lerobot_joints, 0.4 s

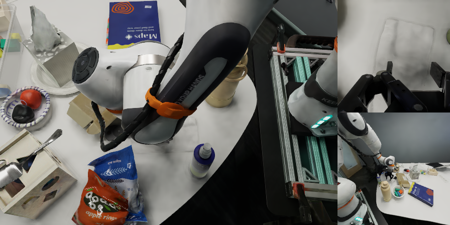R joints 33 25 -17 -127 9 128 -12, 420 116 67, -38 -10 -92, -32 95 3, 62. Camera 385 403 727, 4 -46 -89, -99 -10 0
{"j1.pos": 32.7, "j2.pos": 25.3, "j3.pos": -17.2, "j4.pos": -126.7, "j5.pos": 9.4, "j6.pos": 127.5, "j7.pos": -11.8, "grip.pos": 71}

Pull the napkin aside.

{"j1.pos": 33.0, "j2.pos": 29.1, "j3.pos": -16.9, "j4.pos": -128.4, "j5.pos": 9.9, "j6.pos": 132.0, "j7.pos": -10.4, "grip.pos": 71}
